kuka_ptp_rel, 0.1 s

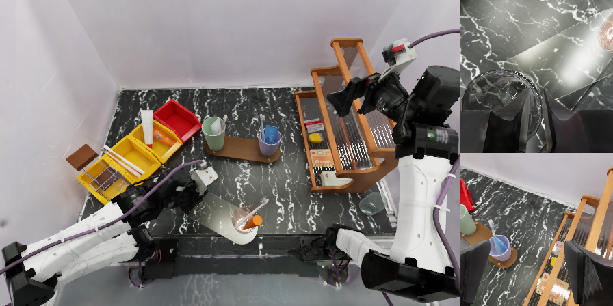R joints -14 63 81 -31 -39 -8, 324 -280 407, 89 42 -18, 43 -90 0, 90. L joints -51 46 36 -36 0 3, 143 124 122, 42 -54 -73, -81 -58 -4, 11. Camera -123 11 849, 51 2 -86, 0 -100 -2

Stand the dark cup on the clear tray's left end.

R: GRIP(90.2)
L: PTP_REL {A1 -0.34, A2 0.04, A3 0.07, A4 -0.09, A5 -0.32, A6 -0.13}
L: GRIP(0.0)
